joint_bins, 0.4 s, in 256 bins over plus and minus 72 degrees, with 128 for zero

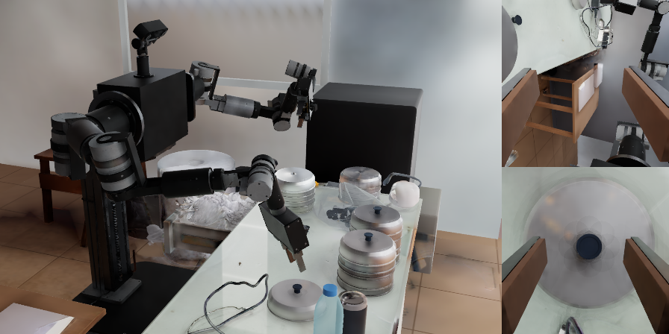R joints -3 51 15 -52 91 82 -33, 698 -500 127, 23 24 -94, 71 -71 0, 44. L joints 17 58 116 97 72 82 -69, 511 199 307, 8 -92 -38, 2 -38 93, 47. Camera 1021 -1742 852, -32 88 -34, 94 34 0

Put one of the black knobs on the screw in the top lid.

128 128 128 128 128 128 128 151 124 137 134 118 132 132 139 157
